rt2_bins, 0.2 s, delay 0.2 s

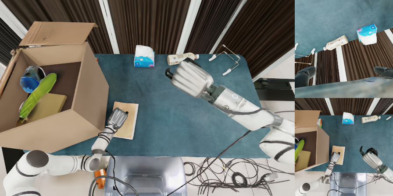R 494 -132 431, 62 -4 -79, 28 95 17, 95, tips -22 67 145, -27 150 147, -30 75 86, -44 80 72, -61 76 63. L 450 150 25, 15 -12 -98, 87 -46 19, 56, tips 9 83 136, 24 130 154, 27 75 91, 37 80 75, 56 79 69. Camera 201 -3 854, 42 0 -91, 0 -100 0

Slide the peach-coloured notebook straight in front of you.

0 128 128 128 128 128 128 8 128 128 128 128 128 128 128 128 128 128 128 128 128 128 128 126 119 126 128 129 128 116 128 128 128 128 128 128 128 128 128 128 128 128 128 128 128
